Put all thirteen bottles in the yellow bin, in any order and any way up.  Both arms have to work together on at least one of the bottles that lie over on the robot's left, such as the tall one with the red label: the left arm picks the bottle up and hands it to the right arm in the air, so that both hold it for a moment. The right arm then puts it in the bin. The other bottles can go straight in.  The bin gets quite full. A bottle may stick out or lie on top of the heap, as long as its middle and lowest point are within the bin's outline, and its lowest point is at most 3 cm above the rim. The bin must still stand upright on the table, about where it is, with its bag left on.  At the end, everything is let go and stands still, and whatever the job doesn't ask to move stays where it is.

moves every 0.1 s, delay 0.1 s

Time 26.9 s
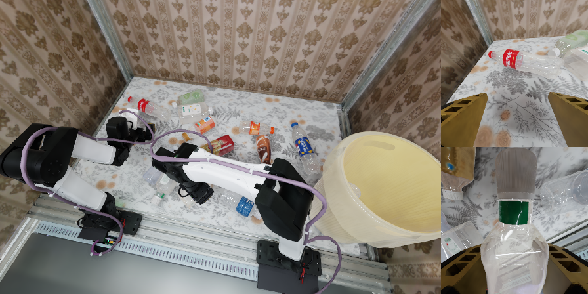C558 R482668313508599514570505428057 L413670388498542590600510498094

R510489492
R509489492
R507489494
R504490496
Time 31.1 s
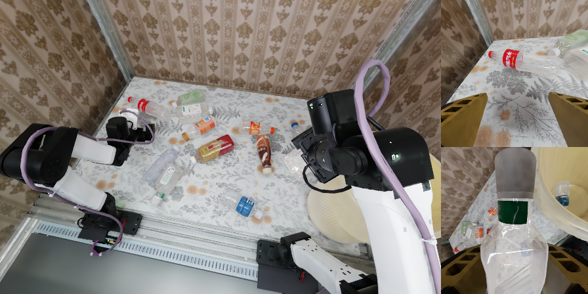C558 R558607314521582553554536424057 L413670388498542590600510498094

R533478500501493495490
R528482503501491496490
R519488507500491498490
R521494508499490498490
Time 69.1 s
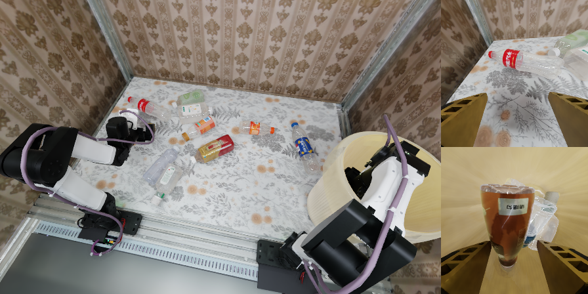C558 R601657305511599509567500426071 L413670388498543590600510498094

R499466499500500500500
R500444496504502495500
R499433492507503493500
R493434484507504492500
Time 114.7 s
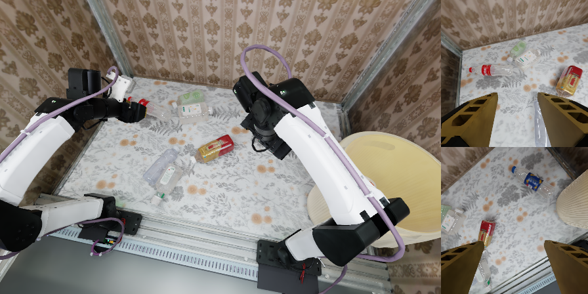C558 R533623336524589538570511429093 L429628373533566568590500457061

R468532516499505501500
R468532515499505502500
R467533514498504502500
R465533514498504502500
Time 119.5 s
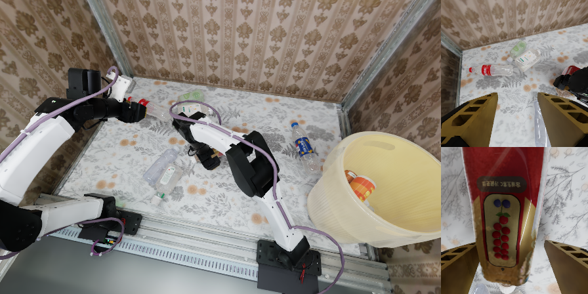C558 R487683356517596520552508415093 L429628373533566568590500457061

R500507507
R502504504
R504504502
R505504501
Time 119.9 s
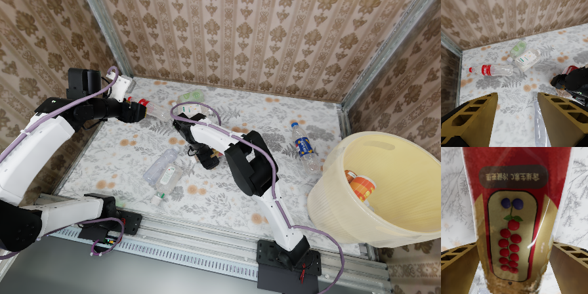C558 R486685358516596522552511415093 L429628373533566568590500457061

R505504501
R505504501
R505504500
R504503499
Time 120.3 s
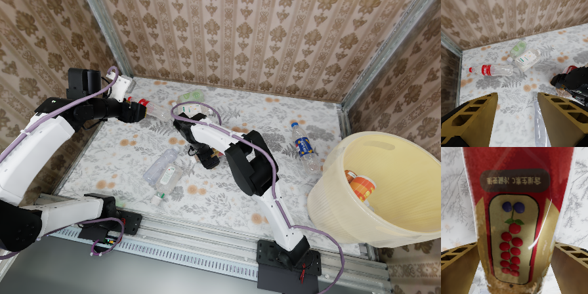C558 R486685358516596522551511415093 L429628373533566568590500457061

R502502499499500500460
R500500499500500500460
R499500500500500500460
R500500500500500500460
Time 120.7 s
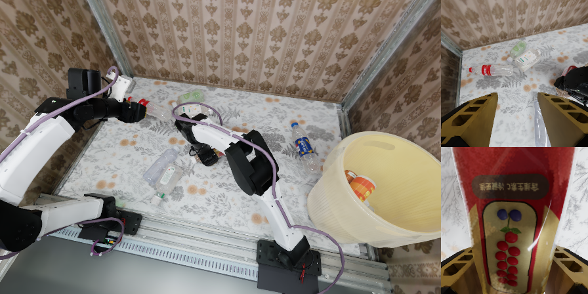C558 R487686358516596521551510414060 L429628373533566568590500457061

R500500500500500500460
R499500500500500500460
R499500500500500500460
R501479497
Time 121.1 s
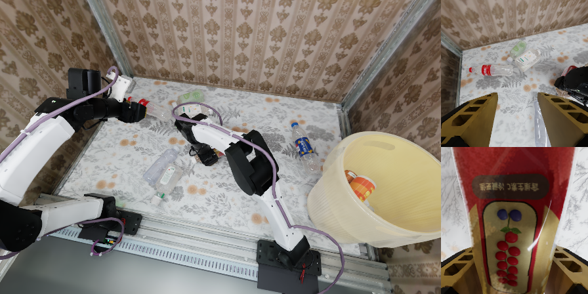C558 R487686358516596521551510415059 L429628373533566568590500457061

R502458495
R513443491501501500490
R522431488503502500490
R521440488503502500490
R517452491503501500490
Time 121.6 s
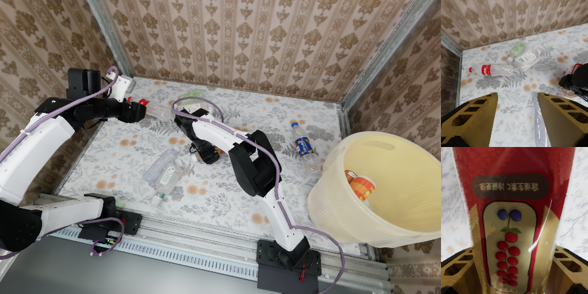C558 R489678357517596521550509414059 L429628373533566568590500457061

R511470493
R508481493
R507482494
R506482495
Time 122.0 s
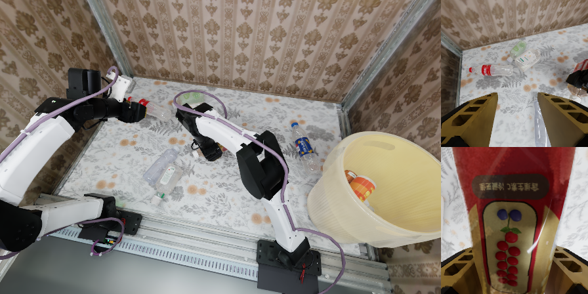C558 R491672356517596522550510414059 L429628373533566568590500457061

R505482496
R503484498
R502488499
R500495500
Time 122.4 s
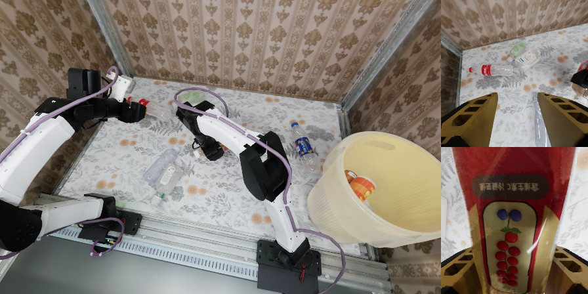C558 R492668355518596522550511414059 L429628373533566568590500457061

hold
R499503501
R499502501
R499502501
R499502501
R499502501
R499502501
R499502501
R499502501
R499502501
R499502501
R499502501
R499502501
R499502501
R499502501
R509491497501501500490 L505508497495501502500
R519480494502502500490 L511516495490502505500
R527471490503502499490 L514523493486502507500
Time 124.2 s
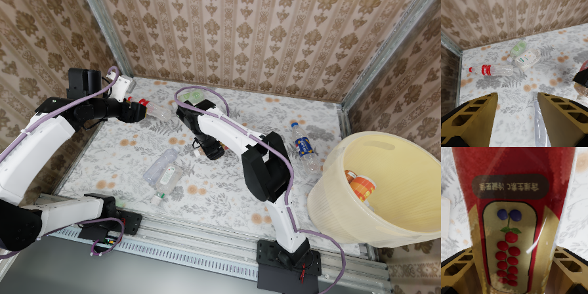C558 R493667354518596522550510414059 L430629373532566567590500457061

R532460488505502500490 L516527489483502509500
R535455487506502499490 L513529486482500510500
R537458484505502498490 L511529485481500510500
R538463483504502497490 L510530484480500511500
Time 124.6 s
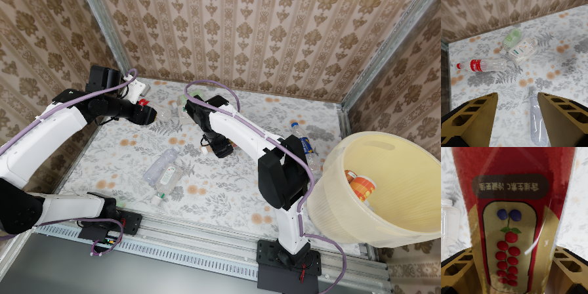C558 R502657353518595527547515413059 L437635373530577556588500452061

R539467481503502497490 L509530484480500511500
R539467481503502497490 L510530483480500511500
R539466481503502497490 L510530482480500512500
R539466481503502497490 L509529481480500512500
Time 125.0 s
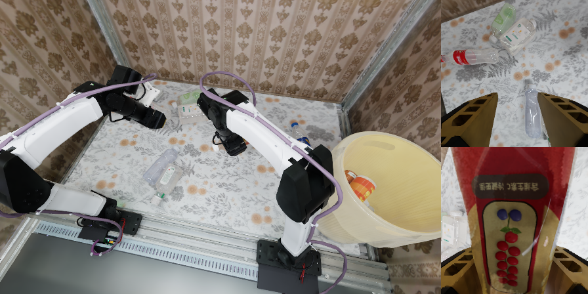C558 R512647349519593530545519413059 L442643371524587542587500450061

R539468481503501496490 L509529480480500512500
R539469480503501496490 L508529479479500513500
R539469480503501496490 L507529479479500513500
R538469480503501497490 L507529479479500513500
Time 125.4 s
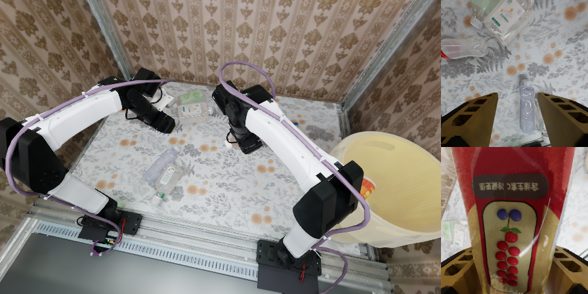C558 R523637346521592535543523413059 L448651370517595527586499448061

R539469480503501497490 L506529477479500514500
R538470479503501497490 L506528476479501514500
R537470480504501497490 L505527475479501514500
R537469480504501497490 L498519477483500512500
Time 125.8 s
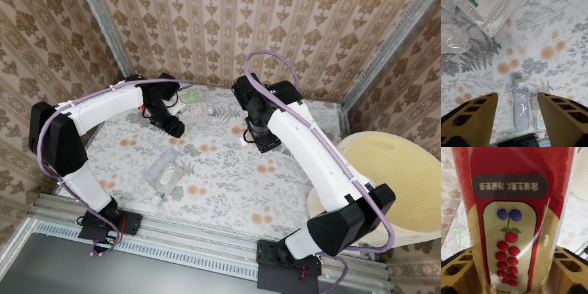C558 R534628342523590538541527413059 L455659368510599513585499447061

R536468481505501497490 L492511479487499509500
R536466482505501497490 L489504481490499507500
R535464482506501498490 L489502483492499506500
R535463482507501499490 L490502484492500506500
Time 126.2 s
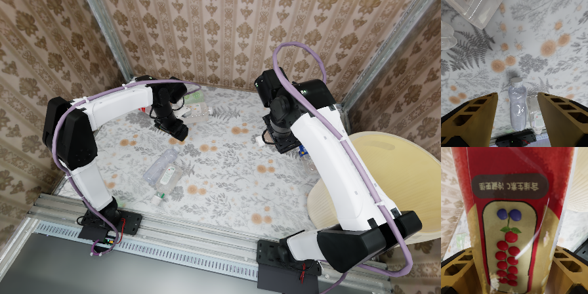C558 R545620338526588540538529412059 L456662367506600506585498447061

R534464481507501499490 L490503484492500506500
R533466480507501500490 L491503486493500506500
R532469480507501502490 L493503488495500505500
R531471480506501503490 L495503491496500503500
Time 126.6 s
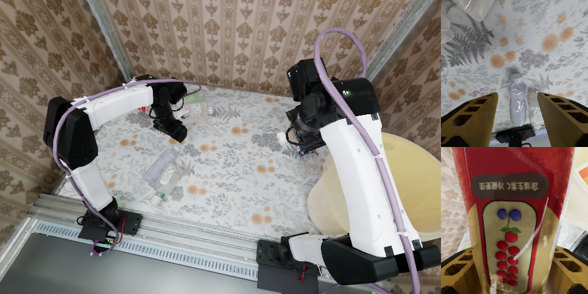C558 R559610333530585543534533412059 L455662365503600502585499447061

R529474479506501504490 L497501495
R527476480507501505490 L498501498
R526479479507501506490
R526483479507501507490
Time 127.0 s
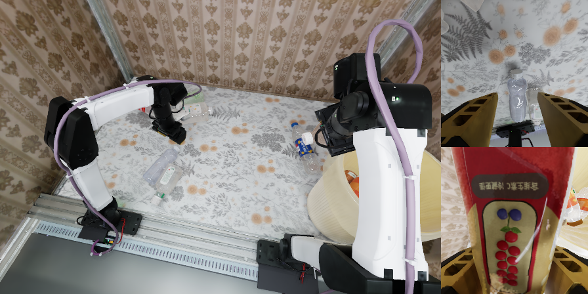C558 R572604326533584543525536410059 L454663363501600499585499447061

R526486480507500507490
R524489482507500507490
R522494483507499508490
R521499485506499508490
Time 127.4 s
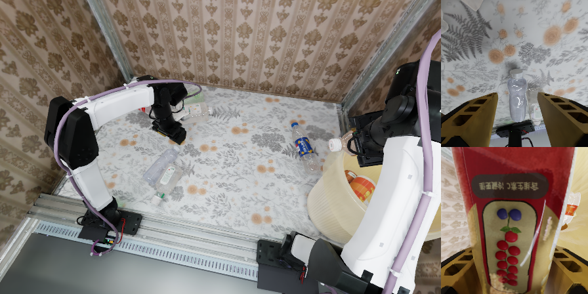C558 R586603318532585540512539409059 L454663363500600499585499447061

R520503486506499508490
R517511488504498508490
R516519489501498509490
R512528491499499508490
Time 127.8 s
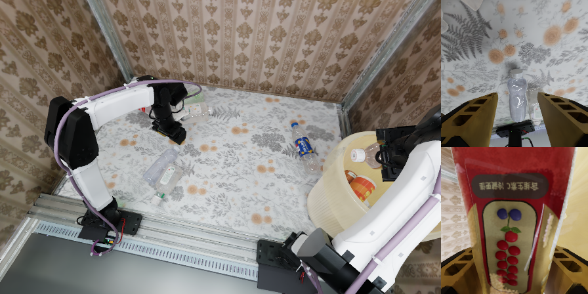C558 R597605309530588538500540408059 L454663363500600499585499447061

R510533493498500508490
R509536494498501507490
R509533496500503503490
R508532497501503499490
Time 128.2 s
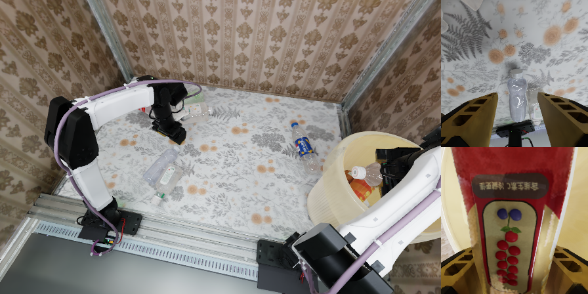C558 R600618302521594527491529405059 L454663363500600499585499447061

R506531498501504497490
R507530497501505495490
R509532496500507495490
R509533495499508495490
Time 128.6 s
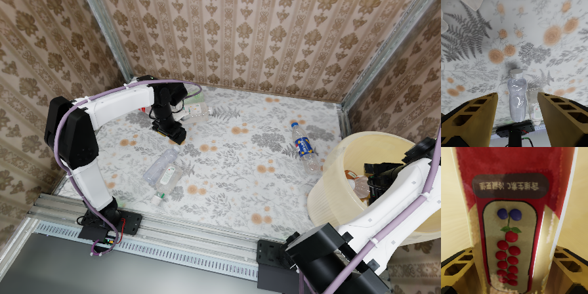C558 R599632299517596521487523403059 L454663363500600499585499447061

R510529499501507494490
R511524504503505493490
R511515507505504493490
R510508509506503493490
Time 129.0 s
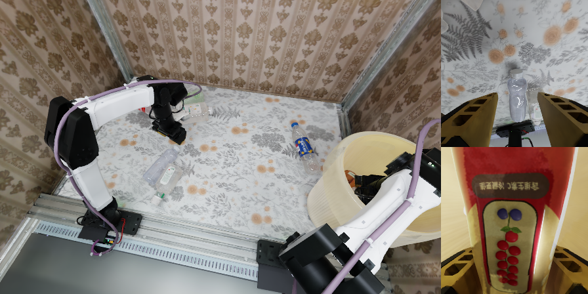C558 R599643296517597515482518403059 L454663363500600499585499447061

R509501509506502494518
R507498508505501495518
R506497507505501495516
R505497506505501496500
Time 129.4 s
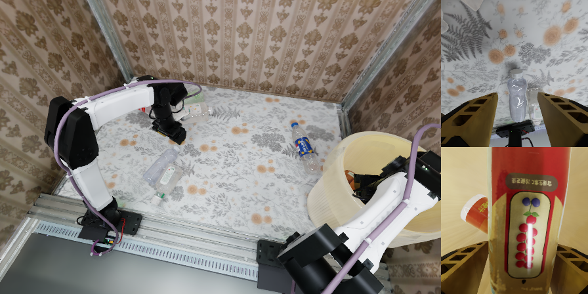C558 R600645297519597515482519404075 L454663363501600499585499447061

R504497506505501496500
R503497506504501497500
R502483505503499497500
R501469503502498497500
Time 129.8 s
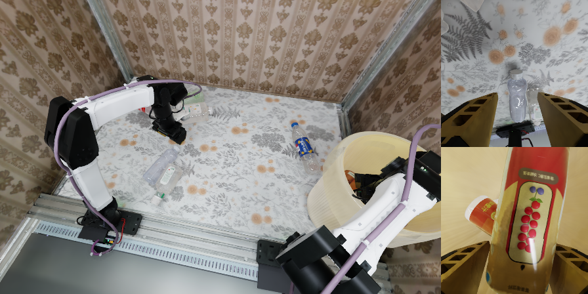C558 R601645297522596517482521404075 L454663363501600499585499447061

R501459501501497496500
R498454500500491495500
R494458497496486495500
R491461498494482493500
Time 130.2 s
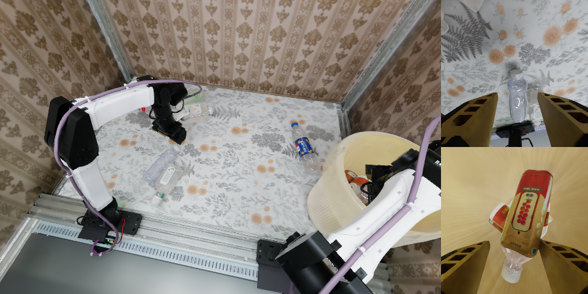C558 R603632299530593522487527405075 L454663363501600499585499447061

R491461499494480492500
R492476499494484495500
R494478499494485495500
R494481500494485495500
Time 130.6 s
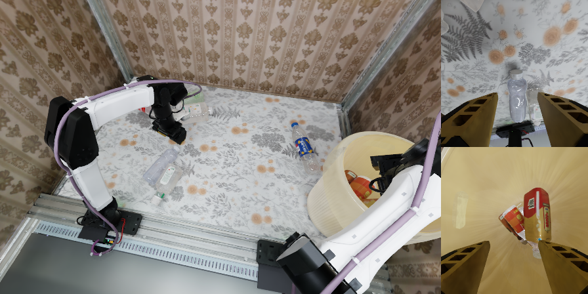C558 R602620299536590526504527404075 L454663363501600499585499447061

R495477502495485494500
R497483501496489496500
R497487501496490497500
R497490501496491497500
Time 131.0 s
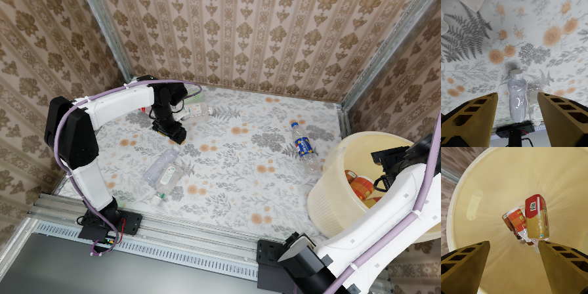C558 R601614300539587529516525404075 L454663363501600499585499447061

R497488502496491497500
R498488503497492497500
R499488502497492497500
R499490502497493498500
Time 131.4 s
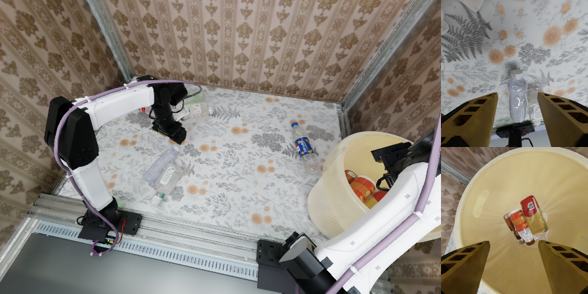C558 R600610300540586531523523405075 L454663363501600499585499447061

R498490502497493498500
R498492502498493498500
R498495501498494499500
R499497501498496500500
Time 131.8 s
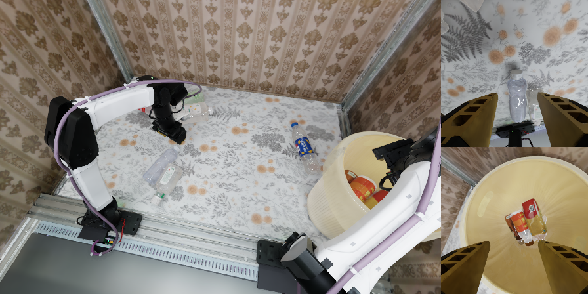C558 R600608300542585532528522406075 L454663363501600499585499447061

R499497501498497500500
R499497502499497500500
R499497501
R499498502
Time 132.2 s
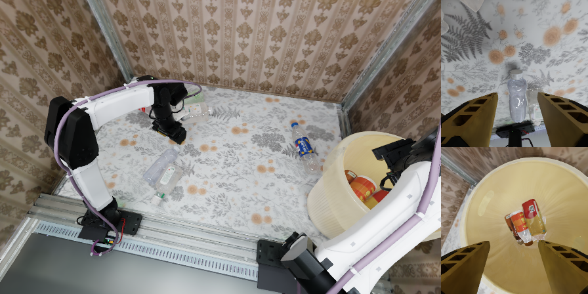C558 R600607300542585532530521407075 L454663363501600499585499447061

hold
hold
hold
hold
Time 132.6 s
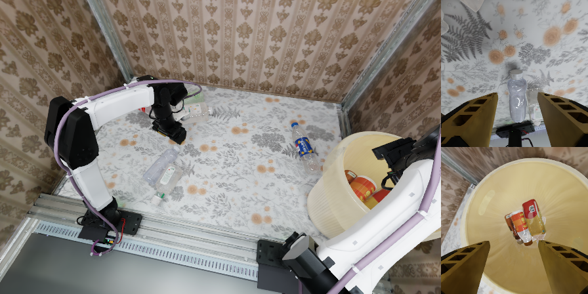C558 R600607300541586532531520407075 L454663363501600499585499447061

hold
L498515498
L497530496500499501500
L495542494500498501500
L498543499
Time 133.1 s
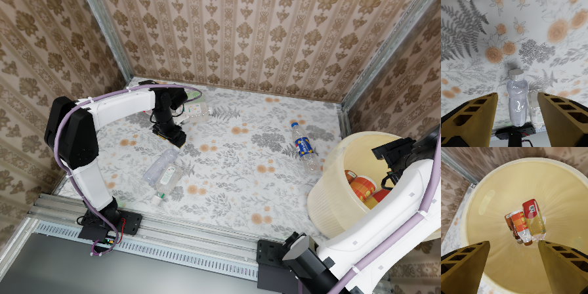C558 R600607301541586532531520407075 L453669361499600497585499447061

L502543506504498498500
L505536509504498498500
L505525509504498498500
L505514509504499498500
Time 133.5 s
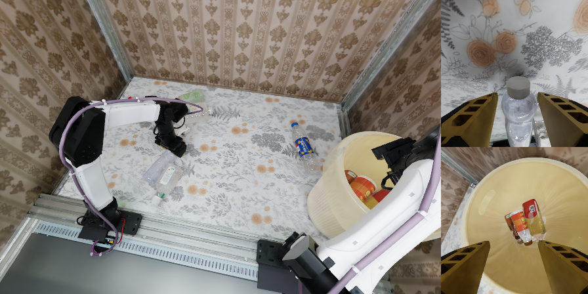C558 R600607301541586532531520407075 L452682359499600496585499447061

L503506506503499499500
L501504503
L499503501
L499503500
